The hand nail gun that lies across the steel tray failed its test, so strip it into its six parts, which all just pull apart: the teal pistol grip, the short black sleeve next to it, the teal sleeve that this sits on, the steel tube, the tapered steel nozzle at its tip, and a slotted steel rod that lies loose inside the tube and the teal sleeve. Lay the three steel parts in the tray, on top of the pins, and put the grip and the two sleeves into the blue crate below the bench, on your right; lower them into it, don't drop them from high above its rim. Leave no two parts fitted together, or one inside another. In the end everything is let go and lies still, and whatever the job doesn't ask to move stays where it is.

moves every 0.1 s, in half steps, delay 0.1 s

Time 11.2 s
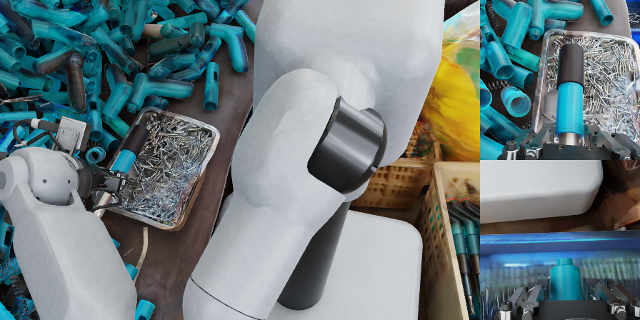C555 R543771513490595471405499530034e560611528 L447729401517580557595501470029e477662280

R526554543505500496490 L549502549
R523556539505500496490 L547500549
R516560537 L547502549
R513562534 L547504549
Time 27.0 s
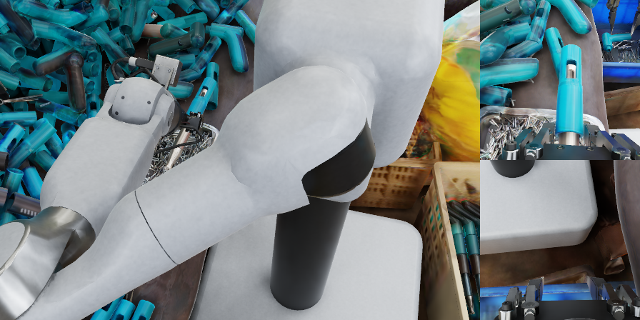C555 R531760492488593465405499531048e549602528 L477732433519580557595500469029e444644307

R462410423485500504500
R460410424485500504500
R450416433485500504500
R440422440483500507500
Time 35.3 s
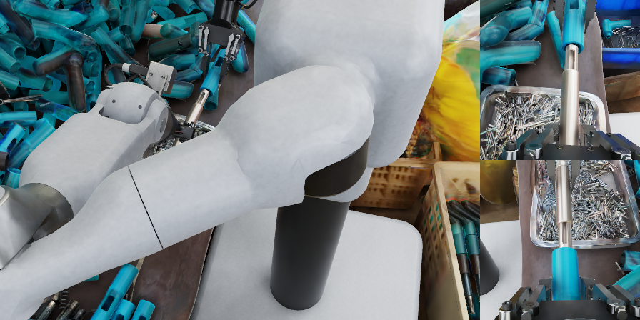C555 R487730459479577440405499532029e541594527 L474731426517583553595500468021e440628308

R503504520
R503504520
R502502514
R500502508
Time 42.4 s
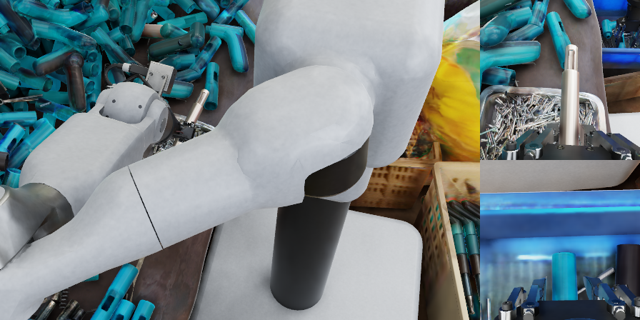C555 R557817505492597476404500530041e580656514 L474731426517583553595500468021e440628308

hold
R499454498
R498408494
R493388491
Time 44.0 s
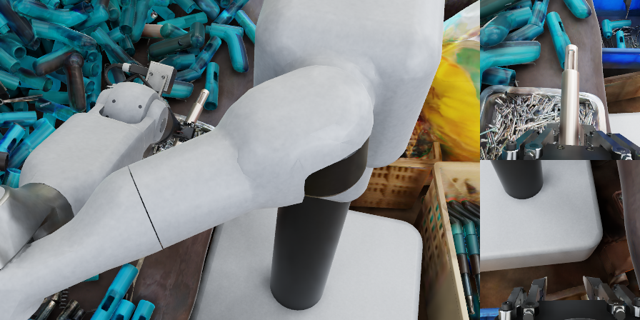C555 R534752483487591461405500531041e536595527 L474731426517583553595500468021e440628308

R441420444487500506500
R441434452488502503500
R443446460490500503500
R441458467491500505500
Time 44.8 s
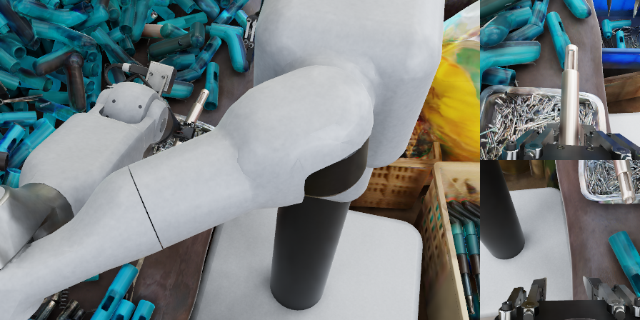C555 R510731467482583448405500532041e527580519 L474731426517583553595500468021e440628308

R432488488493500504500
R430490488493500504500
R430492486493500504500
R434494479493500504500
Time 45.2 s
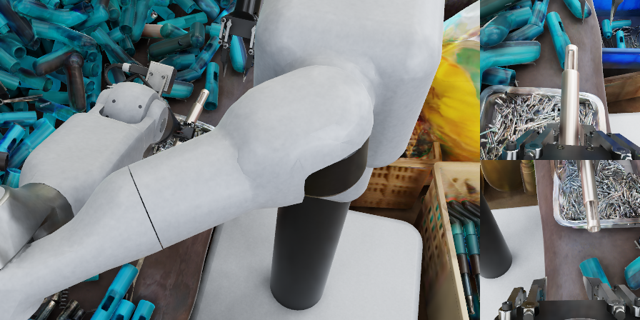C555 R496729463481580443405500532041e527582520 L474731426517583553595500468021e440628308

R439496473495500504500e504526513
R457500464e503526512
R472502460
R485502461
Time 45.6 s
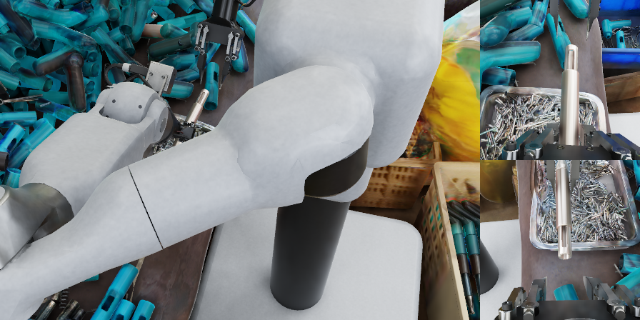C555 R485728456479578441405499532041e526587522 L474731426517583553595500468021e440628308

R491500475
R493502481
R493504481
R492502479
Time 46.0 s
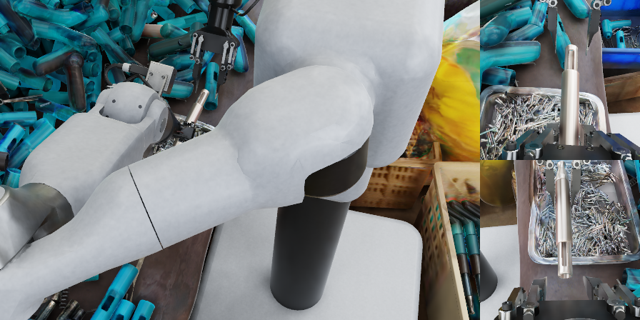C555 R484729452479578441405499532041e525589523 L474731426517583553595500468021e440628308

R493500483
R494500487
R497502488
R496502487
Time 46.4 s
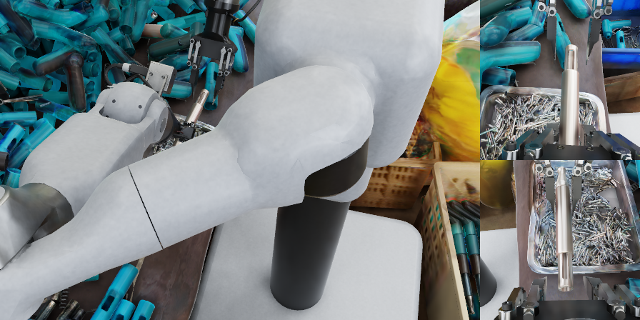C555 R482729448479578441405499532041e523590523 L474731426517583553595500468021e440628308

R494502487
R495500491
Re505506503
Re507504504
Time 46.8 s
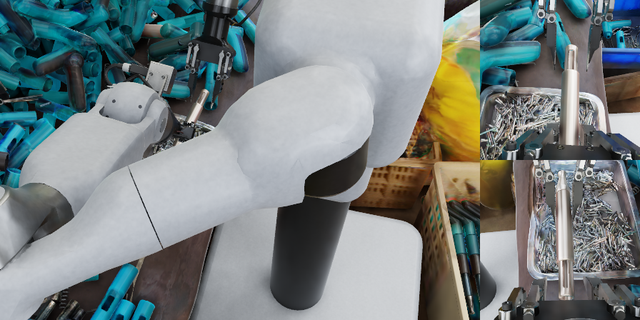C555 R482729446479578441405499532041e522591523 L474731426517583553595500468021e440628308

hold
hold
hold
R500500500500500500460
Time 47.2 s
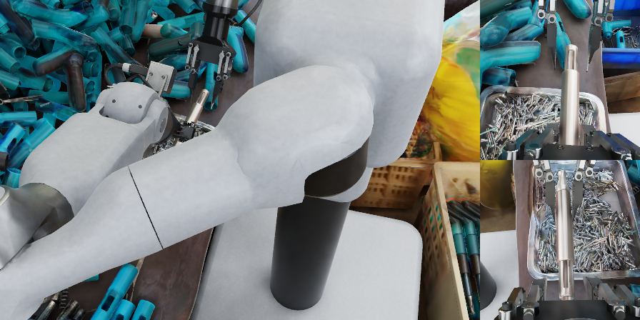C555 R482729446479578441405499532041e522592523 L474731426517583553595500468021e440628308

R500500500500500500460
R500500500500500500471
R500500500500500500484
R500500500500500500484
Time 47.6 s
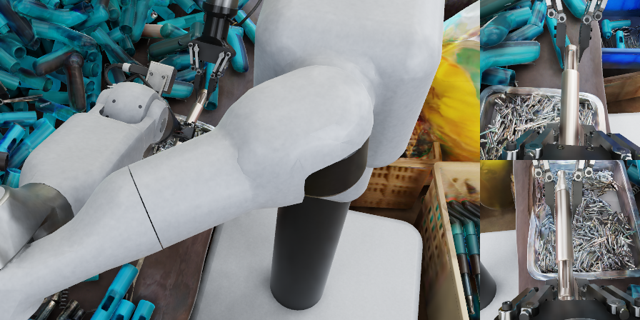C555 R482729446479578441405499532016e522592523 L475731426518583553595500468021e441628307

R500500500500500500484
L490500472
L481500445
L475500430
L477500432
L477500432e535464445
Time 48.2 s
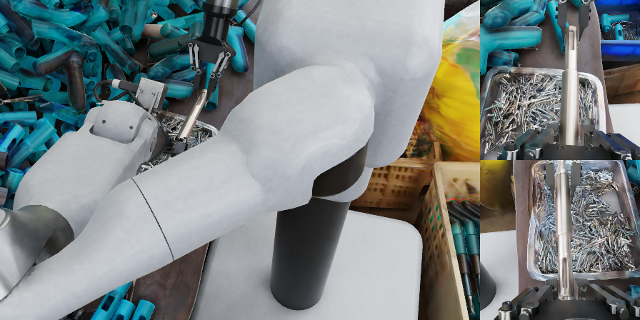C555 R482729446479578441405499532016e522592523 L471731416518583553595500468021e445624298

L476500430e539466446
R474500509 L486500456
R447500519 L496500485
R431502507 L505508505
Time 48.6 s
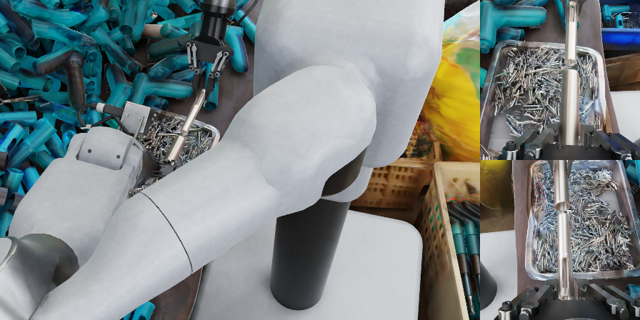C555 R479729447480578440405500532016e521592523 L467731406517583553595501469021e451619290

R438504486 L508520512
R454506461 L509526516
R463506448e456524491 L508524514
R482502464e478518496 L504514507
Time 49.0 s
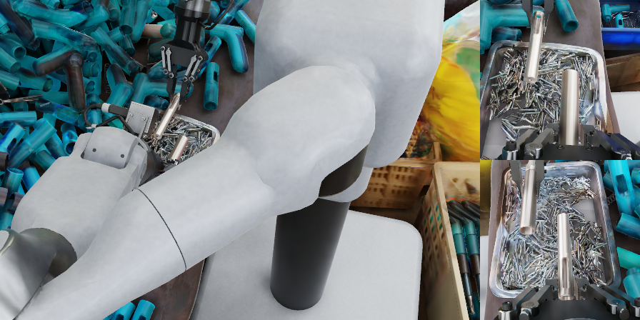C555 R468730443479578441405499532016e512594521 L468734408517583553595501468021e448621293

R485504467 L504514507
R482510464 L503516510e487502520
R481510462 L505516509e486502523
R488506480 L502510501
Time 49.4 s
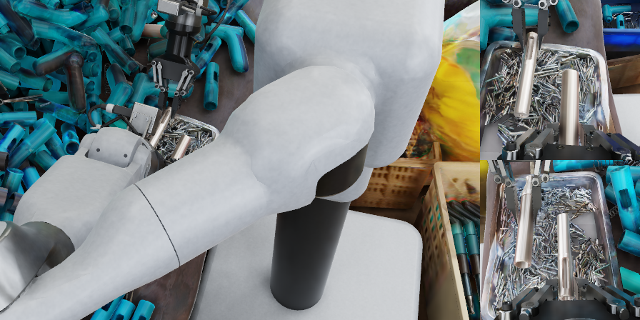C555 R464732436479578441405499532016e506597519 L469737411517583553595501468021e446623296

R493512491 L501508502
R495518495 L503510503
R496520495 L503510503
R494514493 L503508503
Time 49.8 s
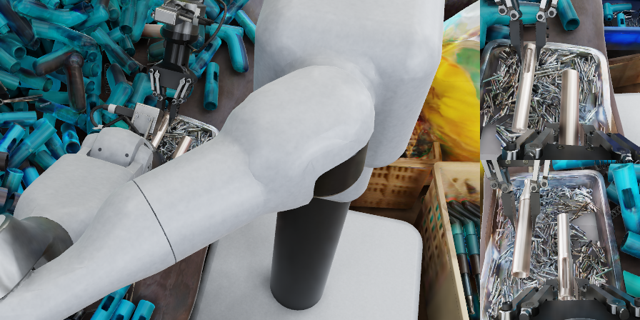C555 R463735434479578441405499532016e502600518 L469739411517583553595501468021e445624298

R495512495 L501506502
R495510495 L501506502
R495510495 L501506504
R494510493 L503506503
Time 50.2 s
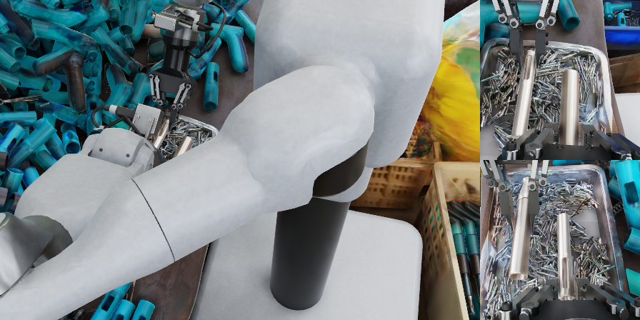C555 R463738433479578441405499532016e500602517 L469740412517583553595501468021e444624299

R495506495 L501504502e494492510
R497502497498500501518e503508503 L500502500500500500517e494492508
R497498497498500501518e505506505 L499502496500500500517
R498498499500500500515 L499502496500500500514
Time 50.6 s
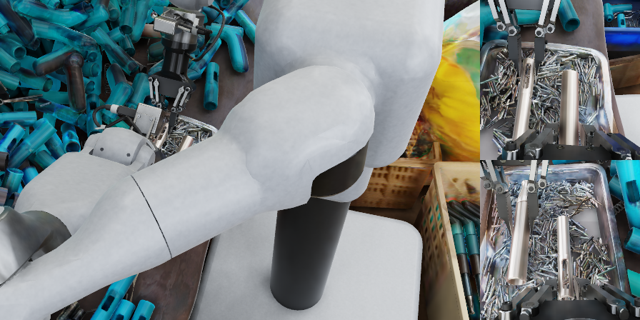C555 R462739433479578440405499532023e499603517 L470740413518583554595501468027e444624301

R498500501500500500505 L499504496498500501505
L499502496
hold
hold
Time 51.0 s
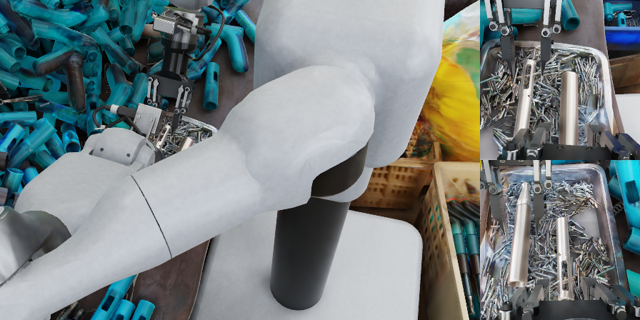C555 R462739433479578440405499532033e500603517 L470740413517583553595501468037e444624300

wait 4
R505472488 L497496490
R511444478 L495492481
R514446477 L493490481
R525474464500500500506 L492492477
R536494449502500499506 L490494472
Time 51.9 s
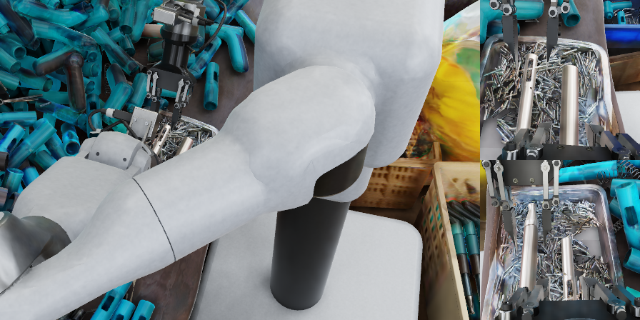C555 R464731429478577441405499532034e503599518 L468739409517583553595500468037e445622298

R528498459 L494496479
R524504466e492520500 L495500483
R520510467e487526499 L495502481
R527508462 L492504477
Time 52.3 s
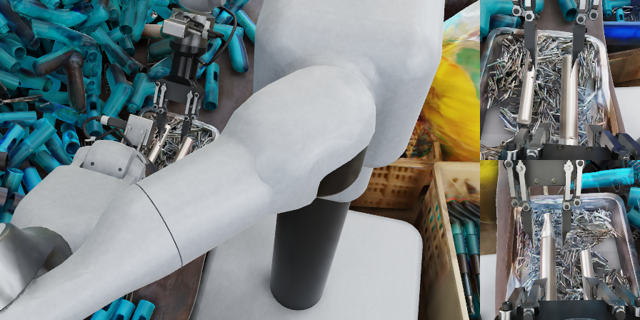C555 R469731420479578441405499533039e500601517 L467739404518583553595500468037e448620294

R517506479 L492502488
R508514492 L493504491
R501520498 L495504491
R502522499 L495506489
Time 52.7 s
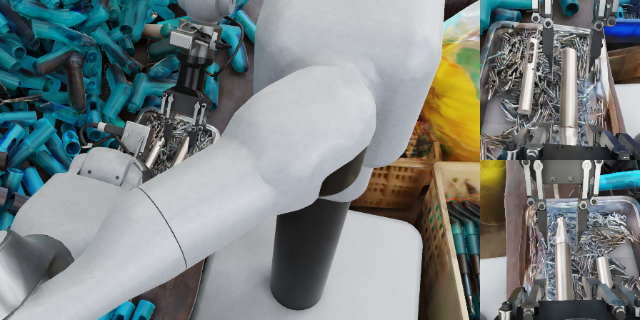C555 R471733417479578441405499532039e497605516 L466739403518583553595500468037e449620292

R500518500 L495504491
R500514500 L495504491e509508489
R499512498 L496504493e509508489
R499514498 L495504495
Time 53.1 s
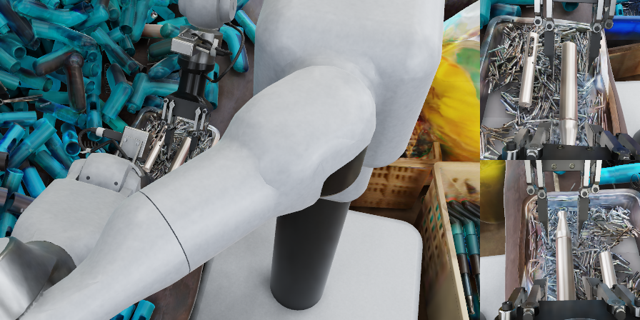C555 R471737417479578441405499532039e495608515 L466740401518583553595500468037e450620291

R499514498 L495502495
R500510500 L496502495
R500504500 L497502497
hold
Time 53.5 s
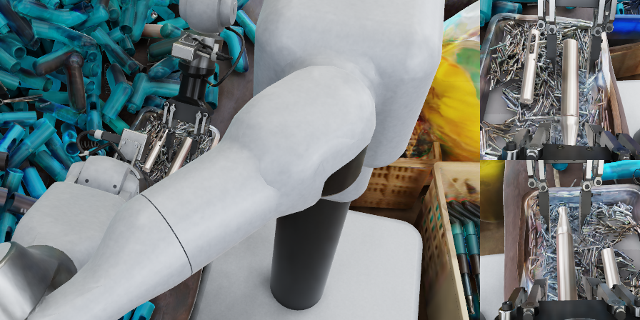C555 R471739417479578441405499532039e494609515 L465740400517583553595501468037e451620290

hold
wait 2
R500500500500500500461 L499500498500500500462
R500500500500500500461 L500500500500500500462
R500500500500500500473 L500500500500500500475
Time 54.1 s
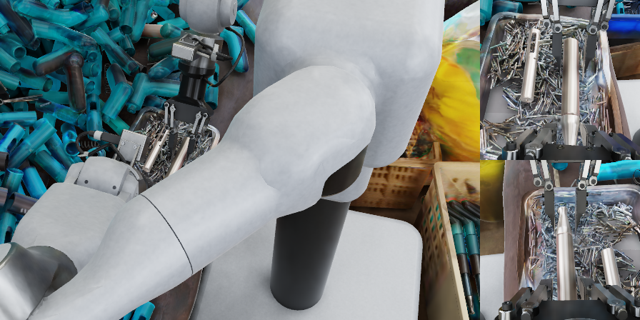C555 R471739417479578441405499532024e494609515 L465741400517583553595501468023e451620290

R500500500500500500479 L500500500500500500480
R500500500500500500479 L500500500500500500480
R500500500500500500479 L500500500500500500480
R505500511 L497498490
R509498525 L492498479
R508500521499502498517 L493500481
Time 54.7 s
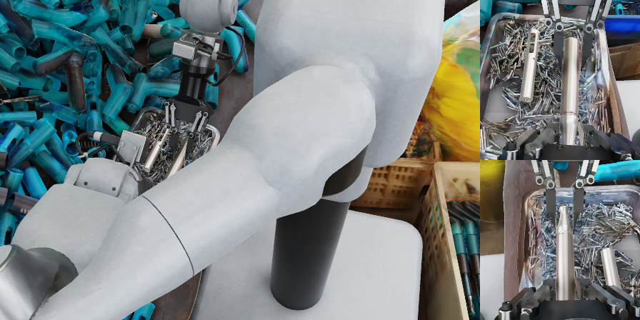C555 R472739418479578441405499532021e495609515 L465740399518583553595500468020e451620289

R502500506499502498517 L496500495
R501500502500500500515
R501500502500500500505
hold
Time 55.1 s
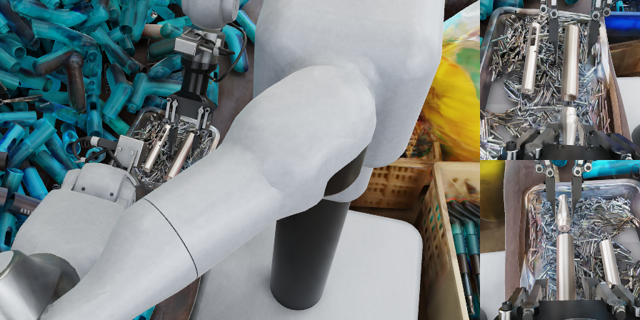C555 R472739420479578441405499532037e497608516 L464741397517583553595500468020e453620288

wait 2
R503480512 L481480507
R507460519 L463462514
R508450521 L446468521
R510450520 L448486523
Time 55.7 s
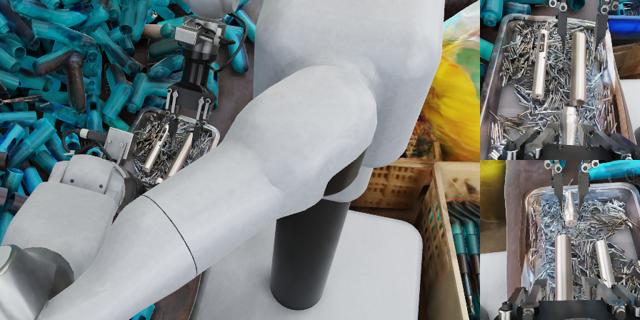C555 R473733423479578441406500533037e502604518 L460736399518583553595500468020e452618288

R508456521 L455500519e489512513
R507464517e555478518 L461502517e492516510
R506470513e548486516 L471504514
R502482508 L484502509
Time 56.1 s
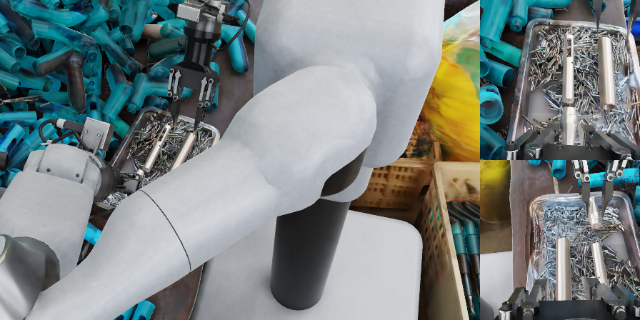C555 R475724427479578441406500533037e513597522 L451736402517583553595501468020e450619291

R502486506 L491508505
R504486507 L495512504
R504486507 L495514505
R504488507 L495512505
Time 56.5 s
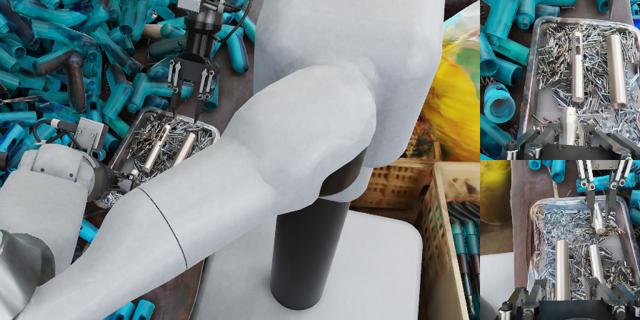C555 R475722428479578440405500533037e517595523 L449737403517583553595501468020e449619292

R504490505 L495510504
R504490505 L495508504
R504490505 L495510504
R503492503 L495508505
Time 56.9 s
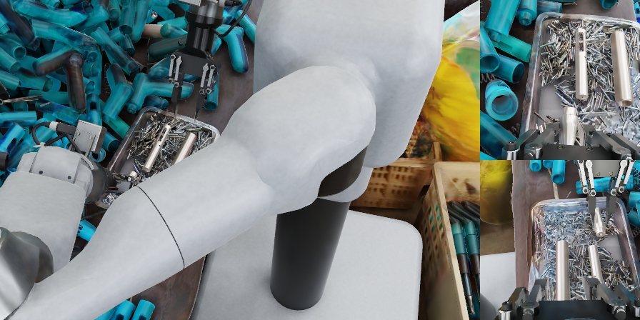C555 R475719429479578440405500533037e520594523 L448740403518583553595500468020e448620293

R502496501 L497504503500500500518
L499500502500500500518
L501500502500500500515
L501500502500500500505
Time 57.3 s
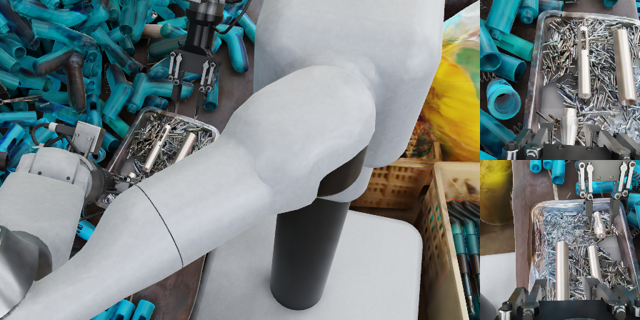C555 R475718429479578440405499533037e521593523 L448740403518583553595500468034e448621294

hold
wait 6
L496460487
L490420472
L483398467
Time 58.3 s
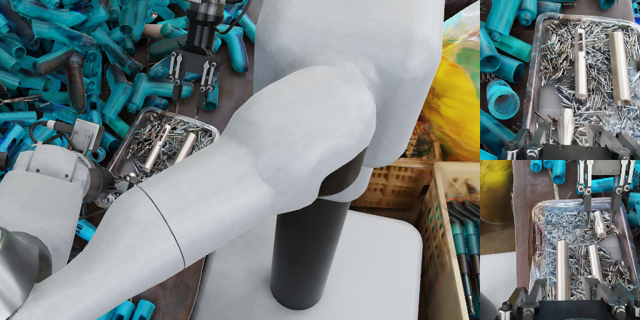C555 R476719429479578441405500533037e521593523 L447733401518583552595499468037e451618290

L485396469e558472438
L491438484e539492460
L496478499
hold
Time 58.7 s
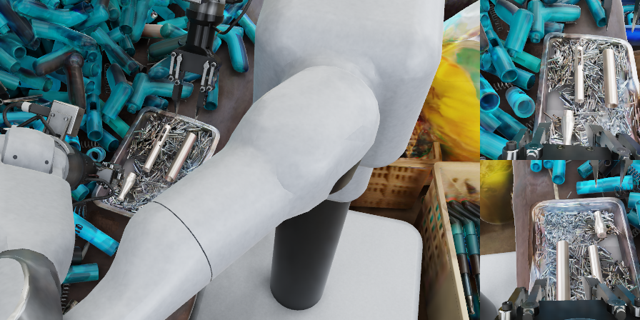C555 R476719429479578441405500533037e521593523 L445720397517583553595500468037e457613283

hold
hold
hold
hold
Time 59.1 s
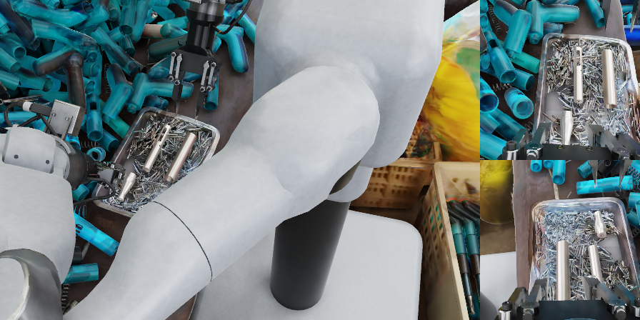C555 R476719429479578441405500533037e521593523 L445720397517583553595500468037e458613283

hold
hold
hold
hold
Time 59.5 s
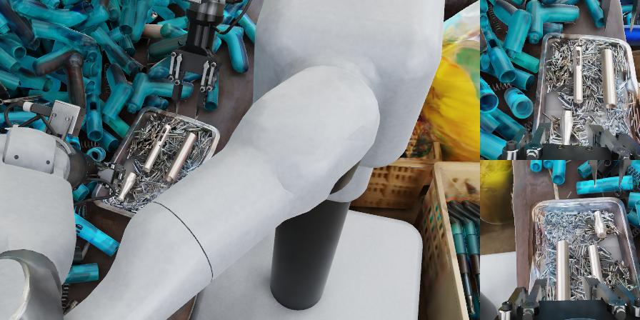C555 R476719429479578441405500533037e521593523 L445720397517583553595500468037e458613282

hold
hold
hold
hold
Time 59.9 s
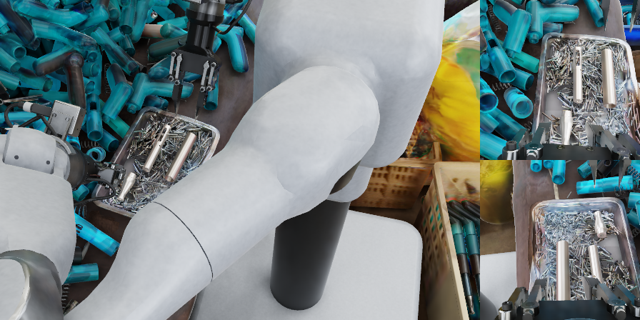C555 R476719429479578441405500533037e521593523 L445720397517583553595500468037e458613282

done
